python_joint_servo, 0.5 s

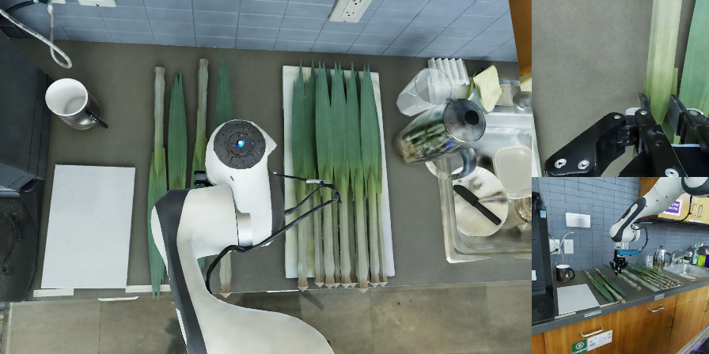R joints 32 23 -25 -111 14 132 6, 613 96 194, 2 2 -100, 13 99 2, 23. Camera 489 141 998, 15 -16 -97, -16 -98 14
arm.servo_j([0.554, 0.408, -0.432, -1.942, 0.253, 2.304, 0.102])
arm.gripper.move(0.023)

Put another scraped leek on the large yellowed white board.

arm.servo_j([0.488, 0.307, -0.500, -1.984, 0.195, 2.232, 0.017])
arm.gripper.move(0.000)
